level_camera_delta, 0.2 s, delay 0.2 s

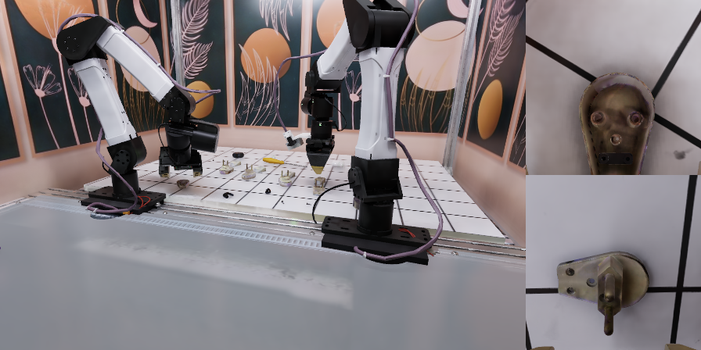R 159 223 835, 0 100 0, 31 0 95, 39. L -236 247 863, -16 78 61, 97 1 24, 60. Camera 295, 0 28 96, 100 0 0

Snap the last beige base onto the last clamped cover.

R500541505503504501501 L506514535501507493499
